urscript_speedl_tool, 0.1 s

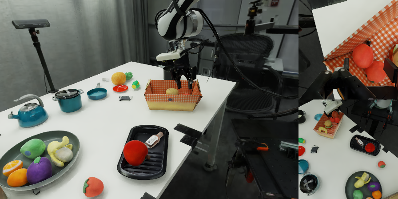R 160 358 760, 15 96 -23, -65 28 71, 62. Camera 472, -1 48 88, 100 3 0

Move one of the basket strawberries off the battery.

speedl(in_tool([0.031, 0.018, 0.064, 0.29, -0.41, -0.93]), a=5)
rq_move(74)
